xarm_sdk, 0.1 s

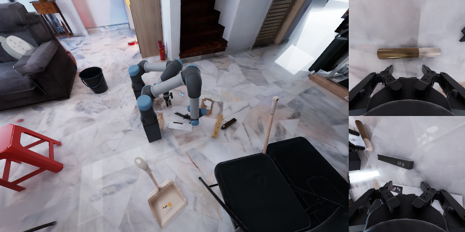R 415 -217 31, -42 38 -82, 61 -55 -57, 85. L 287 134 26, 0 0 -100, -22 -98 0, 85. Camera -18 -997 1227, 21 59 -78, 93 -36 -2
right.set_servo_cartesian([414.6, -217.3, 30.7, -145.1, 0.1, 47.7])
right.set_gripper_position(849)
left.set_servo_cartesian([286.9, 134.2, 25.9, -179.9, -0.1, -12.7])
left.set_gripper_position(849)

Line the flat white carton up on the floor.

right.set_servo_cartesian([404.1, -239.6, 29.7, -144.8, 0.3, 40.7])
left.set_servo_cartesian([291.8, 133.2, 16.6, -180.0, -0.3, -12.6])
